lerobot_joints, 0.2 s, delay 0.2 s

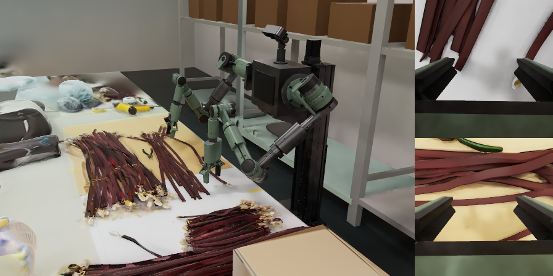R joints 115 -72 -66 -118 27 133 7, 400 -444 79, 24 3 -97, 1 -100 -3, 75. L joints 40 96 -43 -101 -45 120 -28, 347 123 51, 1 -4 -100, -85 -53 1, 75. Camera 931 1680 864, -32 -88 -34, -94 34 0
{"right_j1.pos": 115.1, "right_j2.pos": -72.5, "right_j3.pos": -65.6, "right_j4.pos": -117.7, "right_j5.pos": 26.9, "right_j6.pos": 133.4, "right_j7.pos": 7.3, "right_grip.pos": 100, "left_j1.pos": 40.0, "left_j2.pos": 96.0, "left_j3.pos": -42.6, "left_j4.pos": -100.6, "left_j5.pos": -45.1, "left_j6.pos": 119.8, "left_j7.pos": -27.9, "left_grip.pos": 100}

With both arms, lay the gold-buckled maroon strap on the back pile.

{"right_j1.pos": 115.1, "right_j2.pos": -72.5, "right_j3.pos": -65.6, "right_j4.pos": -117.7, "right_j5.pos": 26.9, "right_j6.pos": 133.4, "right_j7.pos": 7.3, "right_grip.pos": 100, "left_j1.pos": 36.6, "left_j2.pos": 100.9, "left_j3.pos": -27.7, "left_j4.pos": -98.0, "left_j5.pos": -49.5, "left_j6.pos": 112.6, "left_j7.pos": -24.7, "left_grip.pos": 100}
